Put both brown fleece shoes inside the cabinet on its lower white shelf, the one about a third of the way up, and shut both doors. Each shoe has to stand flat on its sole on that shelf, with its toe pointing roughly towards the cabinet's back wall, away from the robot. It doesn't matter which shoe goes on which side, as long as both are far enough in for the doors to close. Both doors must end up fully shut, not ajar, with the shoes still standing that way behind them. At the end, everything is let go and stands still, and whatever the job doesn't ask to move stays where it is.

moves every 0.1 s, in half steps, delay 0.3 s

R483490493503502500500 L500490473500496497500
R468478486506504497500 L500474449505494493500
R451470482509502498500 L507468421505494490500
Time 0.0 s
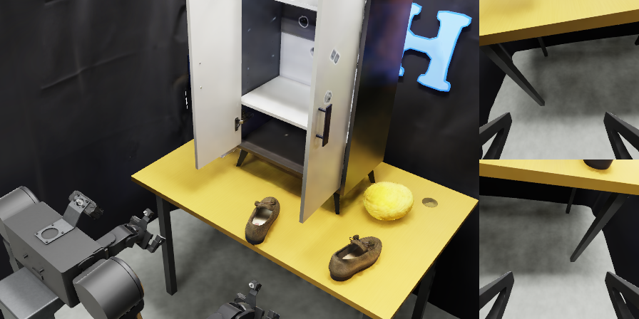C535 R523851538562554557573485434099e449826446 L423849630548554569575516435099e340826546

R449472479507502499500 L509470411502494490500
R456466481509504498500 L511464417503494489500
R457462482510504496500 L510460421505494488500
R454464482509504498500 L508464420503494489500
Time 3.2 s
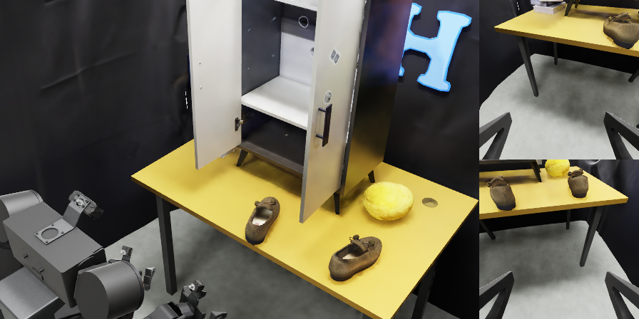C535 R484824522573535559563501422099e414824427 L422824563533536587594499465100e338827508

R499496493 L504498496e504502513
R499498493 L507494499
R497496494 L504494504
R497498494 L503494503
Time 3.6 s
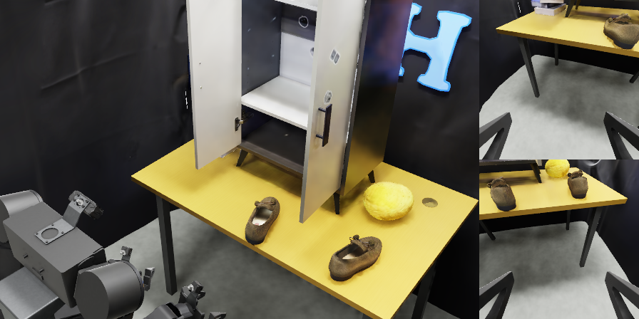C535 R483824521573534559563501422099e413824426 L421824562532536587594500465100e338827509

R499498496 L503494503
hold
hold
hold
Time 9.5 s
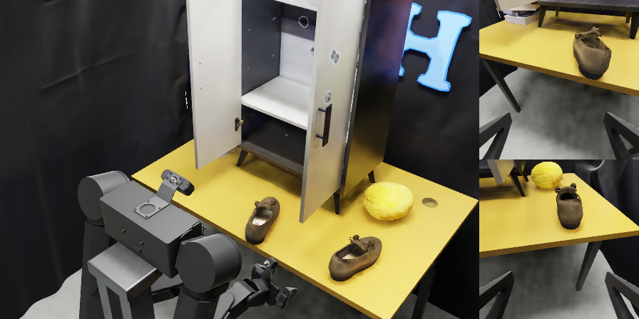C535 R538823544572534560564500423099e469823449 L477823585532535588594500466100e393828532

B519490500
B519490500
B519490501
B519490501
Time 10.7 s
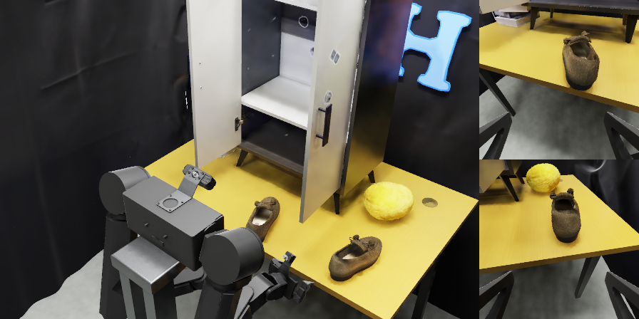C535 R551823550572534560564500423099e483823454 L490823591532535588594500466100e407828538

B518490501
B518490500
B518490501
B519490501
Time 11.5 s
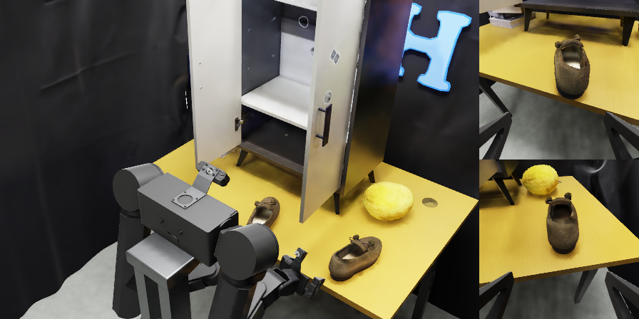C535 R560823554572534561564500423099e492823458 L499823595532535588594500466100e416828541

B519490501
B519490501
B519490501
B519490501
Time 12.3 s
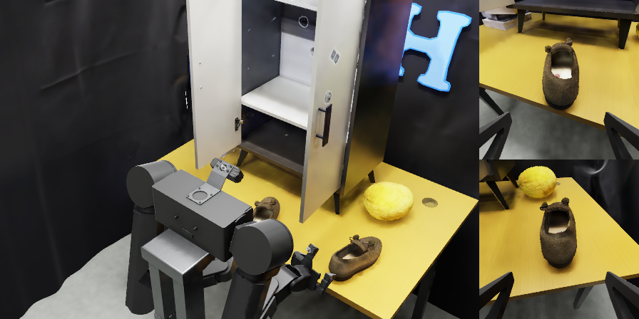C535 R570823559572534561565500424099e502823462 L508823599531535588594500466100e425828545

hold
hold
hold
hold
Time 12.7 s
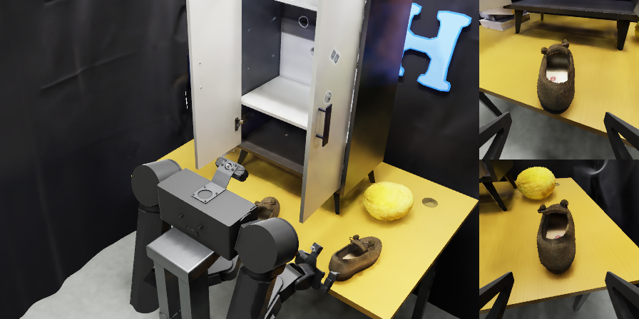C535 R572823560572534561565500424099e505823463 L511823600531535588594500467100e428828546

R513512512 L503514516
R527526525 L507528533500502497500
R540542540 L513538555503504500500
R549552545498500504500 L511542565505504503500
R536544532e546512526 L505532551504502505500e498502562
R539540530e548510525 L506530553505500506500e503500556
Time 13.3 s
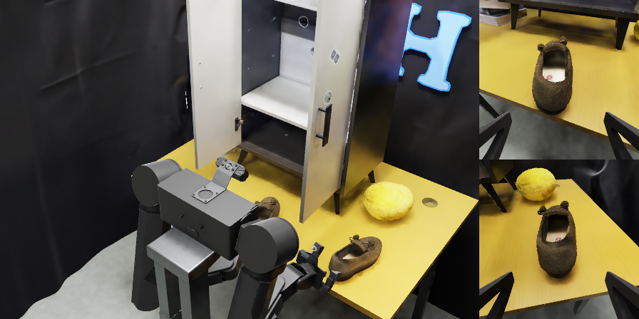C535 R575825562572533561565501424099e507824465 L513826603534536587594497465100e429828550

R536540535 L512530553
R533536535 L509526547
R529528528 L504520544
R527524522 L504520539
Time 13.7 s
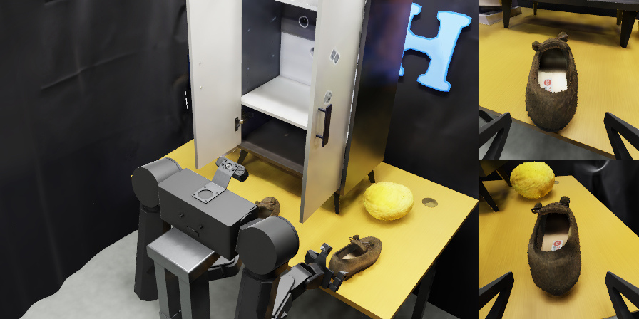C535 R582831568572534561564501424099e514826471 L516833612536535587593498463100e429829561

R528520521 L503514540
R524514519 L500510534
R520512514 L499508530
R519512513 L499506527
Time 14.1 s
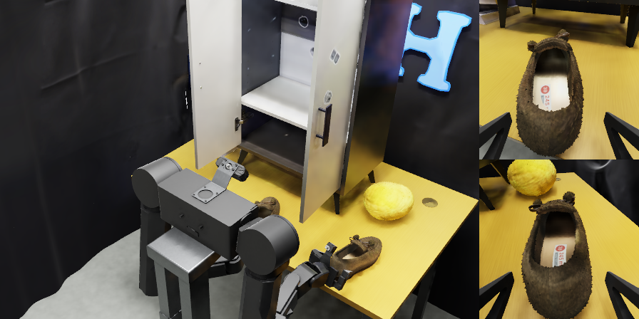C535 R587835574571535561565501424099e519828475 L518836618536535587593498463100e431829566

R519510513 L499506527
R519506513 L499506527
R519506513 L499506527
R518508511 L498504525
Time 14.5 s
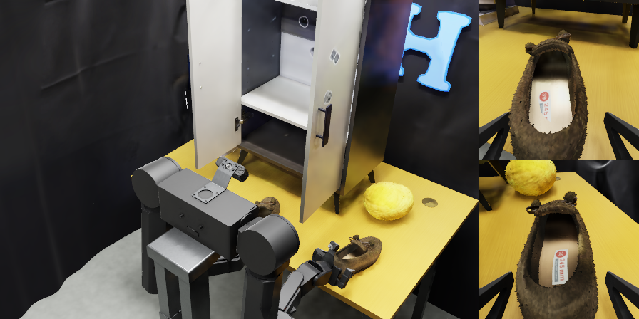C535 R589837576571535561565501424099e521828478 L519837621536535587593499463100e432829569

R514508507498500501460 L496504520501498502460
R508506503498500501460 L495504515501498502460
R507506502500500500460 L495504512501498502460
R507506502500500500460 L495504512501498502460
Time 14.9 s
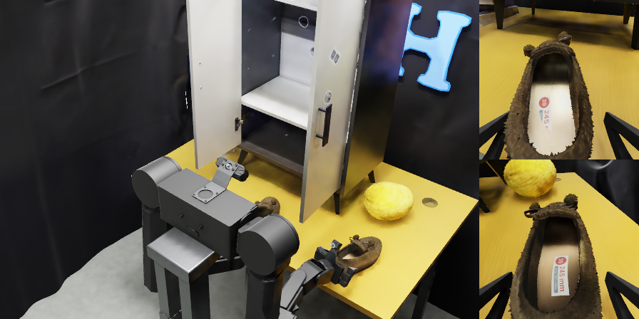C535 R591837578571535561565501424092e523828480 L520837624535534587593499463092e433829570

R507506502498500501460 L494504511501498502460
R507506502498500501460 L494504511500498503460
R504504502 L494504511500498503460
R502506499 L495502510
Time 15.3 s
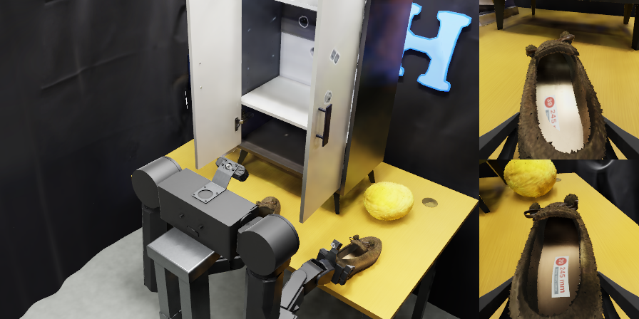C535 R592837578571534561565501424077e523828480 L520837624535534587593499463076e433829571

R499504498 L495502504
hold
hold
hold
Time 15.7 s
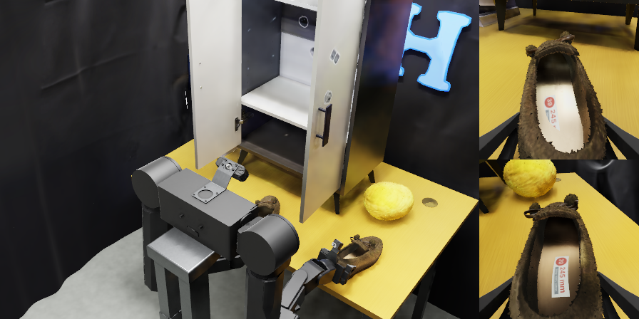C535 R592837578571534561565501424077e524828480 L520837625535534587593499463076e433829571

hold
R487498488 L496490495
R472492477 L494478490
R449486465 L494464484500506497490
R428484454502498499490 L497456479500510494490
R438486471 L501458480502508493490
R436484481502494499490 L509462477502512493490
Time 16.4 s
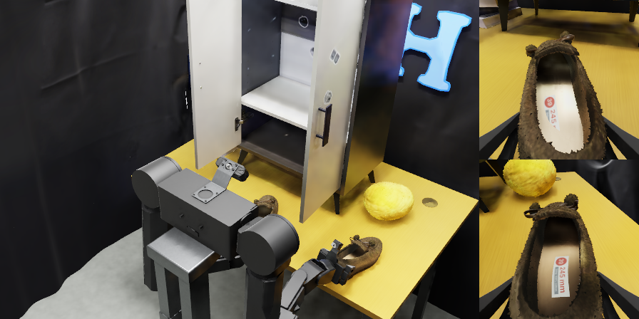C535 R591837576571535561565501424076e523828479 L519837625533536587593502464076e433828572

R427480486503494497490 L512466477502518493490
R408480482506492500490 L507460483505518493490
R436482490507496502490e465490472 L504470486502512493490
R443478501506492500490e483492477 L510462481502516493490
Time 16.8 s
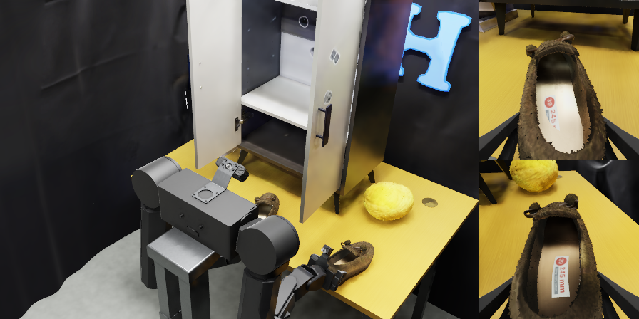C535 R581836570570535562566498425076e516827472 L518832625538535586591502459076e430828574

R443478507506486498490 L513456478501522492490
R439478503505486496490 L508452482503522492490
R452476496505490496490 L507454486503518492490
R470476502504494499490 L513464484501512492490
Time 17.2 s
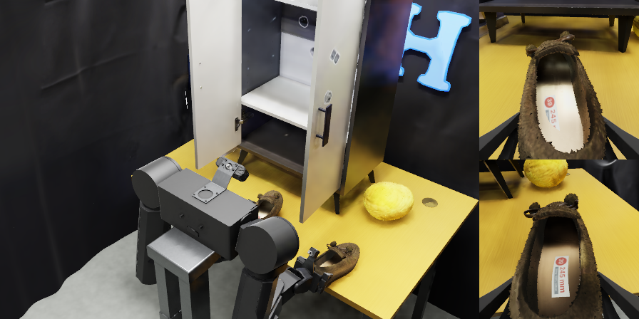C535 R570836569567536565570501428076e510825467 L519829624546534582587502451076e426826578

R477476507504492499490 L514458485502512490490
R479476510505490496490 L515456484502516490490
R478476511505490496490 L511452488503516492490
R481476511506492498490 L511454491503512492490
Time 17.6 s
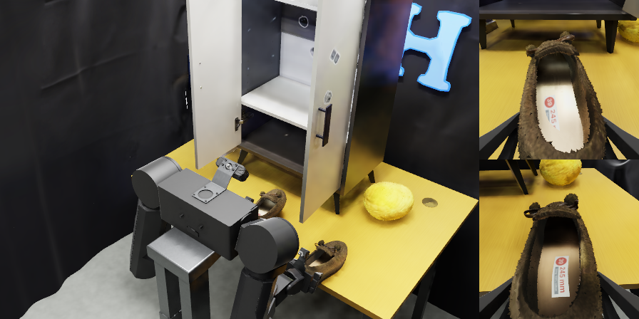C535 R563836570563536569574501433076e508824464 L518825624553534578582502443076e422824582

R481476511506492498490 L515456487502512490490
R481476511506492498490 L514458485502514490490
R482476513506492498490 L511460485502514493490
R485476510506494498490 L511462488502510493490
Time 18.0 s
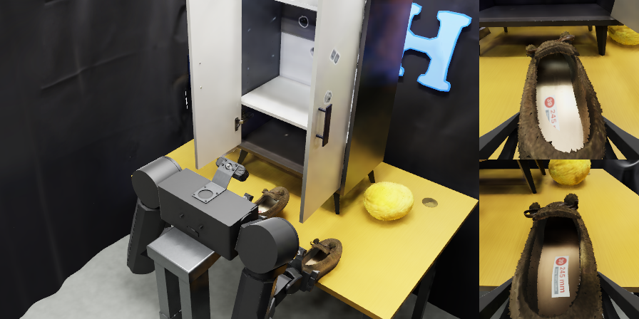C535 R560836571559536572577500437076e510824463 L519822624558533574578502438076e419823586

R490478506506496498490 L512466487502508490490
R493478504506498498490 L511472485501506492490
R494478502 L510476487502504493490
R495478504 L511478485501504492490
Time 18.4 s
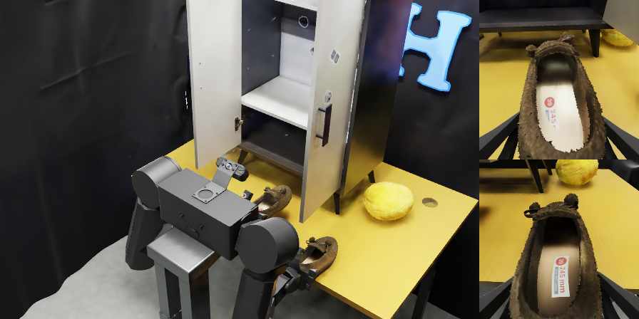C535 R558836573556536574580500440076e510824463 L519819623562533571575502434076e418821589

R495478504 L511476485501504492490
R495478504 L510478487499504493490
R497482503 L509482489500504494490
R498488501 L506488495
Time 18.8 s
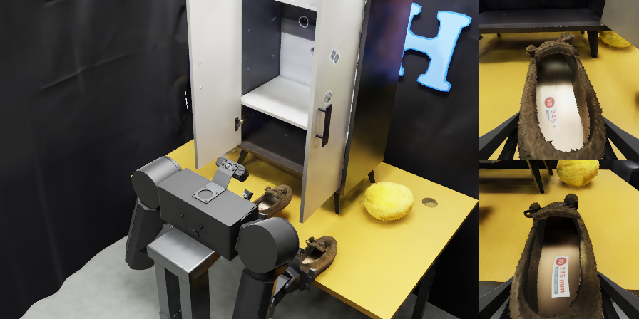C535 R557836573556535575580500440076e510824463 L520818623563532571574502433076e418821589

R500496500 L505494496
L502498496e502504490
hold
hold
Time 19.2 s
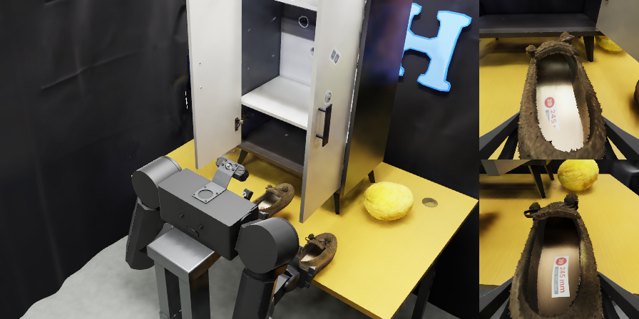C535 R557834573556533576580500440076e510824463 L520816622565530570573501432076e418821589

hold
hold
hold
hold
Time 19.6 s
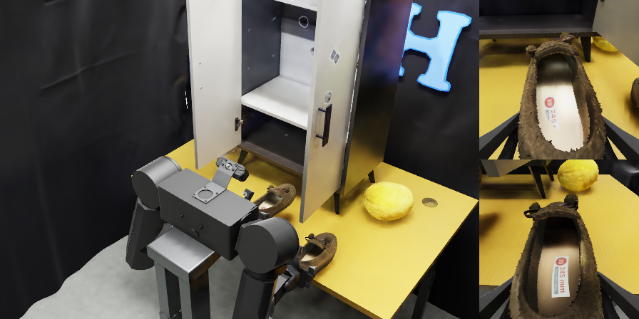C535 R557834573556533576580500440076e510824463 L521816621566530569572500431076e418822589

hold
hold
hold
hold
B501504500
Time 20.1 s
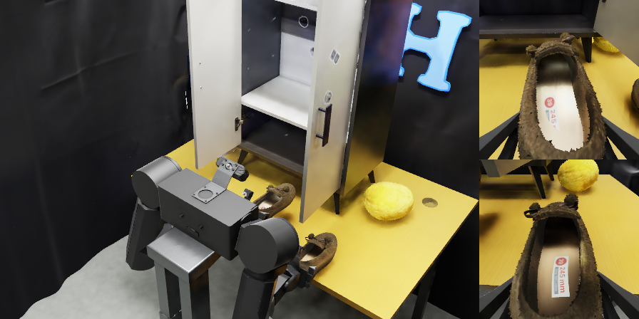C535 R557834573556533576580500440076e510824463 L521816622565530569573500431076e418822589

B501509500
B501514500
B501518500
B501520500
B501520501
B501521501
B501521501
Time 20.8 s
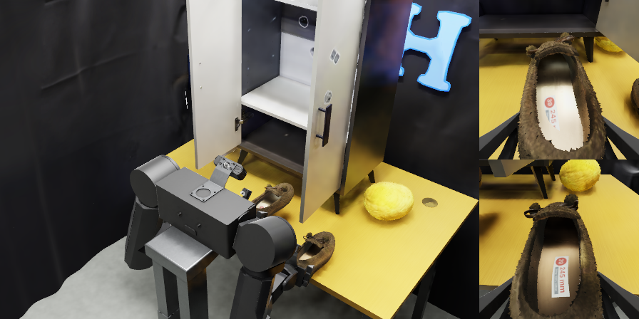C535 R555834575556533576580500440076e508824464 L519816623565530569573500431076e416822590

B501521500
B500521500
B500521500
B500520500
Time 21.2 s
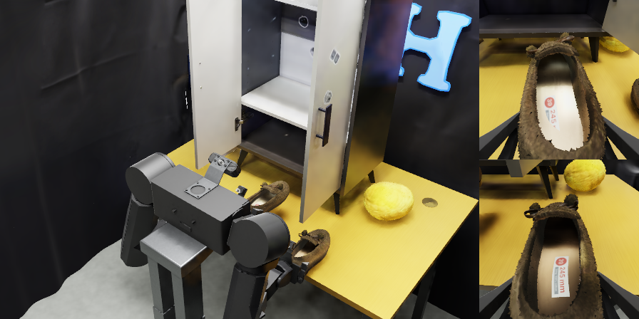C535 R551834578556533576580500440076e505824468 L515816627565530569573500432076e413822593

B500520501
B500520501
B500521501
B500521500
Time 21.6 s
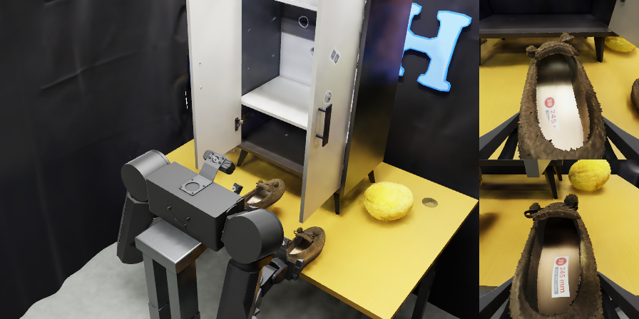C535 R547834582556533576580500440076e501824471 L511816630565530569573500432076e409822597

B500521500
B500521500
B500521500
B500521501
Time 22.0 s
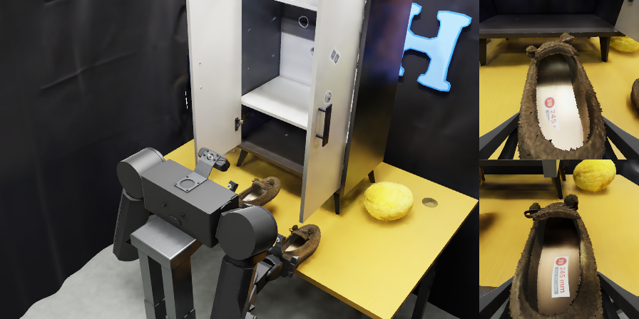C535 R544834585556533576580500441076e497824475 L508816633565530570573500432076e405822600

B499521501
B499521500
B499520500
B499520501
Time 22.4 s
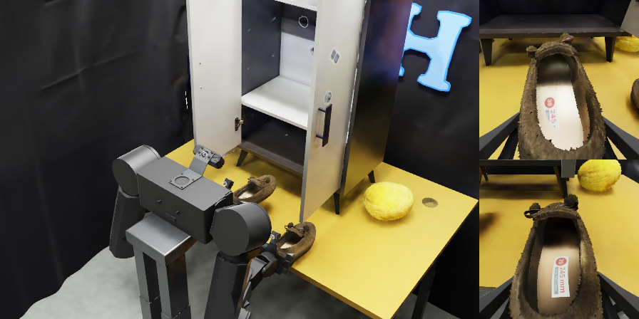C535 R540834589556533576580500441076e493824478 L504816637565530570573500432076e401822604

B499520501
B499521500
B499521500
B499521500
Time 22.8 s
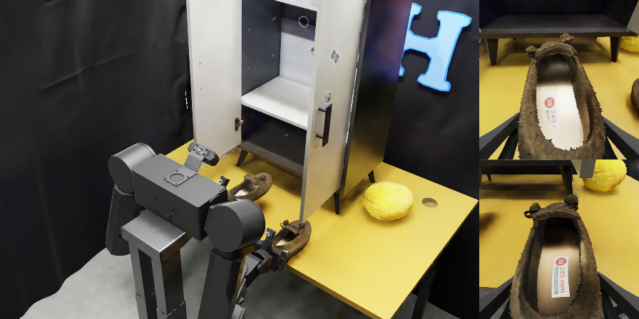C535 R536834592556533576581500441076e490824482 L500816640565530570573500432076e397822607

B499521501
B499521501
B499521501
B498521500
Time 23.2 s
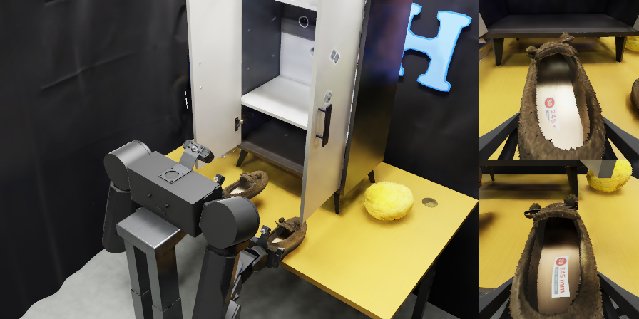C535 R532834596556533576581500441076e486824485 L496816644565530570573500432076e394822610

B498521500
B498521500
B499521500
B499520501
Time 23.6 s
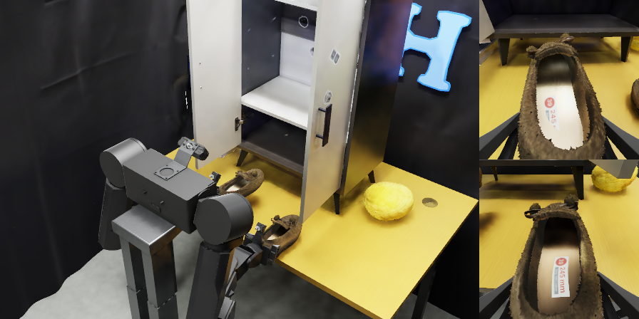C535 R528834599556533576581500441076e482824488 L492816647565530570573500432076e390822614

B499520501
B499520500
B499521500
B499521500
